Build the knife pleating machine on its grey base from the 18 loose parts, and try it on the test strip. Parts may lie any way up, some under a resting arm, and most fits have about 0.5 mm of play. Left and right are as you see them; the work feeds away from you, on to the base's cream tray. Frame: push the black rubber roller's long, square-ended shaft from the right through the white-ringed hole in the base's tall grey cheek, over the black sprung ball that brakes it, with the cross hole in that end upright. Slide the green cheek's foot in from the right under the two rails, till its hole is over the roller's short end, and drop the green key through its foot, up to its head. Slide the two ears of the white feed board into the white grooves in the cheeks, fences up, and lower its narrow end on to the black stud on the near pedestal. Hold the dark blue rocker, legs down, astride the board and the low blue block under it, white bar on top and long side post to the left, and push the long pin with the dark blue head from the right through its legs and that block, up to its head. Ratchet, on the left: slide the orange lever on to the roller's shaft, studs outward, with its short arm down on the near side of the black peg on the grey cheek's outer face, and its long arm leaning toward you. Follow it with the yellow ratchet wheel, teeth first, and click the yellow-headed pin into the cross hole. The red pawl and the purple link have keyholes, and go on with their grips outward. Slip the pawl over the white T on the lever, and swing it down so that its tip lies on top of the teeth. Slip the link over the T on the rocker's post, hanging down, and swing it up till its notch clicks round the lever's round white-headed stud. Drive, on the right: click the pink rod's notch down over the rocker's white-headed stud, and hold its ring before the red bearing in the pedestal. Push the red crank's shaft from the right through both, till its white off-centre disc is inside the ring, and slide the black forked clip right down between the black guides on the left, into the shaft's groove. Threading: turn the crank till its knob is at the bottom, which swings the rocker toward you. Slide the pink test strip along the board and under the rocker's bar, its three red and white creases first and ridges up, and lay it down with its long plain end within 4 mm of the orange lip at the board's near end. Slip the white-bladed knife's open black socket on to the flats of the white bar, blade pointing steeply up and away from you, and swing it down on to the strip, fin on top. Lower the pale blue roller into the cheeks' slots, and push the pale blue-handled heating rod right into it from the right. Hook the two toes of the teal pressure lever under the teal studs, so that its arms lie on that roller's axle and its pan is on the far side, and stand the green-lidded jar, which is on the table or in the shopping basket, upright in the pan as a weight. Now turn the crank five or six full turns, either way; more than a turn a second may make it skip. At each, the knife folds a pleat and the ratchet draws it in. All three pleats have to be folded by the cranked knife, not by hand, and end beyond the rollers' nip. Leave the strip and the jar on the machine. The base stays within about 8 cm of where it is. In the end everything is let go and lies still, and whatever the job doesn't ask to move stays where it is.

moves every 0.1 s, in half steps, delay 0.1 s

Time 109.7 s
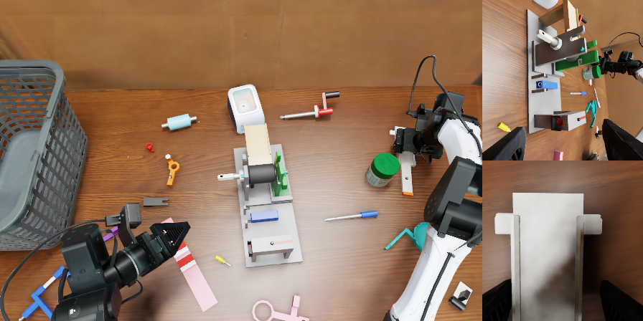C560 R619715383506594532598500482071 L464666307563544564554416505060

R489500513
R489500511
R489500511
R488500509
R488500509
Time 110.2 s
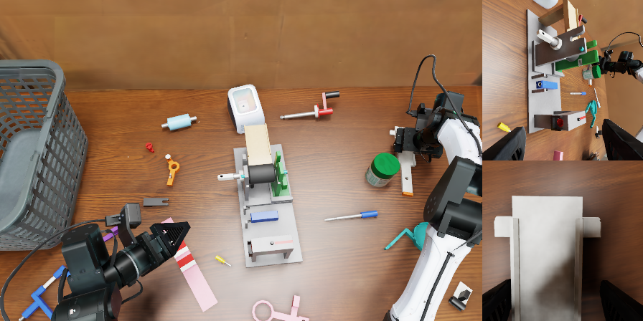C560 R619715384507594533598499481071 L464666307563544564554416505060

R490500507
R494500502
hold
hold
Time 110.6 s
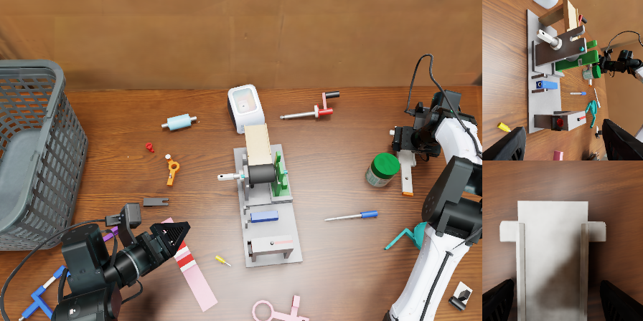C560 R618715385507594533598499481071 L464666307563544564554416505060

hold
R498500500500498502476
R498500500500498502476
R498500500500498502487
R498500498500498500495
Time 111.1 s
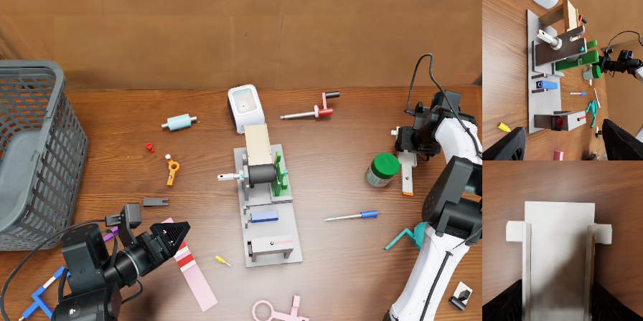C560 R618715385507594533598499481052 L464666307563544564554416505060

R498500498500498500495
R498500498500500500495
R498500498500500500505
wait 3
R498482498500500500490
R500464498
R500446498
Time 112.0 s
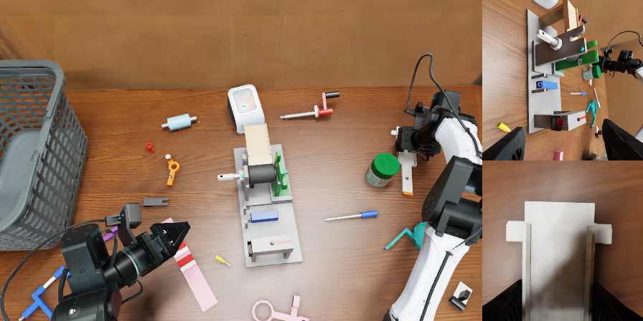C560 R618715385507594533598499481052 L464666307563544564554416505060

R502428502
R509400475498506500490
R516372453494512502490
R495352440494512500490
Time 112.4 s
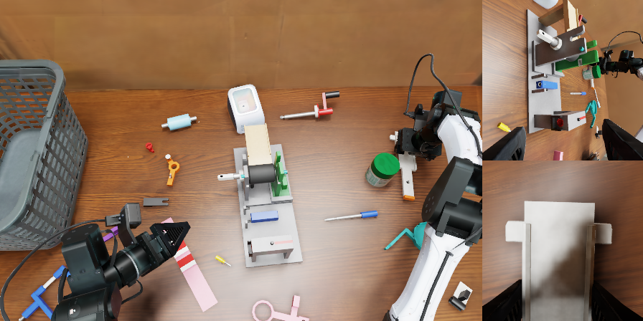C560 R614713376501598519598503481052 L464666307563544564554416505060

R475338447498512498490
R466352456500510494490
R458382462500508492490
R448410465496504492490
